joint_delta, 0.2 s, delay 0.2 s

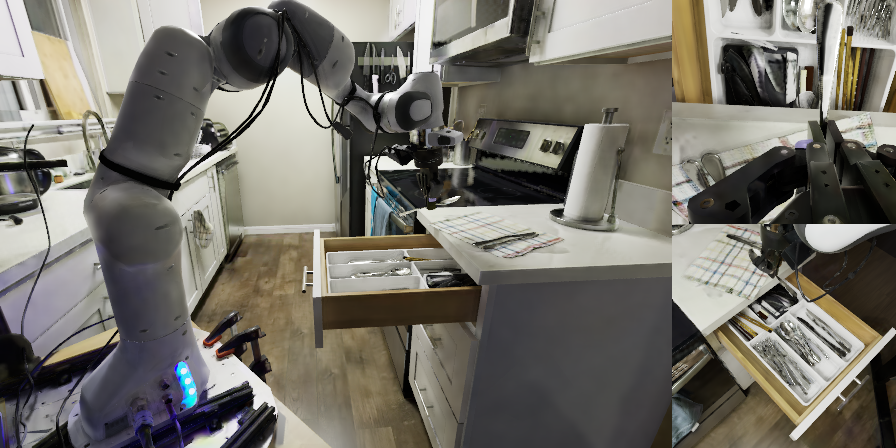R joints -6 27 -7 -90 1 125 29, 702 -155 87, 12 -8 -99, 65 76 2, 7. Camera -134 -568 361, 68 64 -34, 68 -73 -1

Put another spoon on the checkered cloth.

R456594510635508488384493
